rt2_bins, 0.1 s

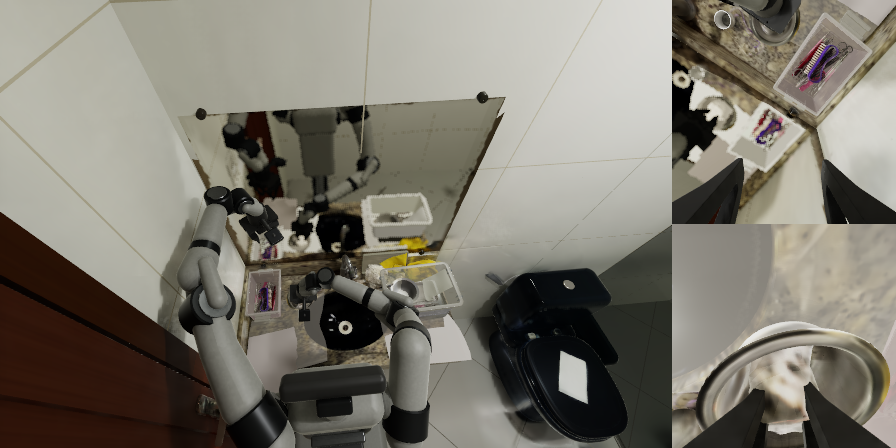R 414 112 48, 12 16 -98, -4 99 15, 19. L 476 194 416, 0 0 -100, -58 82 0, 48. Camera -93 -5 1182, 62 -4 -79, -8 -100 -2

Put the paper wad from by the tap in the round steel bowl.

0 128 128 128 128 128 128 211 128 128 128 128 128 128 118
